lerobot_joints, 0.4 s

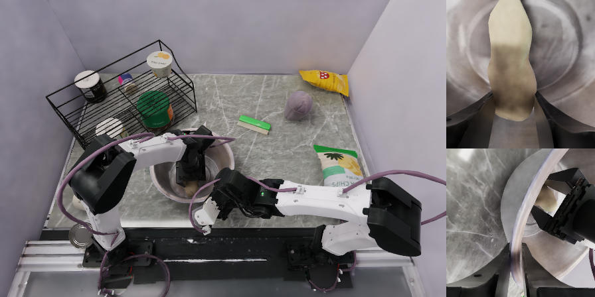R joints 66 81 44 -13 -2 -71, 168 12 101, 24 61 -76, 59 53 61, 15. L joints -41 106 65 -44 -5 -44, 232 94 23, 12 1 -99, 5 -100 -1, 45. Camera -123 8 861, 51 -2 -86, -1 -100 2
{"right_j1.pos": 65.6, "right_j2.pos": 81.0, "right_j3.pos": 43.5, "right_j4.pos": -12.7, "right_j5.pos": -1.8, "right_j6.pos": -70.5, "right_grip.pos": 17, "left_j1.pos": -41.0, "left_j2.pos": 106.4, "left_j3.pos": 64.8, "left_j4.pos": -44.2, "left_j5.pos": -5.2, "left_j6.pos": -43.8, "left_grip.pos": 53}

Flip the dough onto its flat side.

{"right_j1.pos": 65.6, "right_j2.pos": 81.0, "right_j3.pos": 43.5, "right_j4.pos": -12.7, "right_j5.pos": -1.8, "right_j6.pos": -70.5, "right_grip.pos": 8, "left_j1.pos": -43.0, "left_j2.pos": 98.7, "left_j3.pos": 64.1, "left_j4.pos": -44.6, "left_j5.pos": -10.1, "left_j6.pos": -40.5, "left_grip.pos": 50}
